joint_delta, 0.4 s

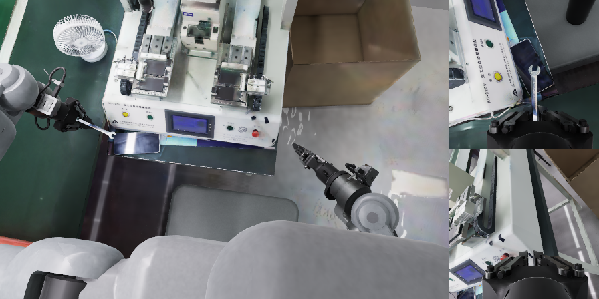R joints 87 -47 -154 127 93 -27 25, 367 -130 144, 59 50 -63, -8 -74 -66, 10. L joints 65 -12 -18 -93 6 -15 68, 346 455 129, 4 -27 -96, -96 26 -12, 9. Camera 107 33 1102, 23 3 -97, 15 -99 0

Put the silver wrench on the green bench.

R579344375472456519599493 L368429531700543350569491
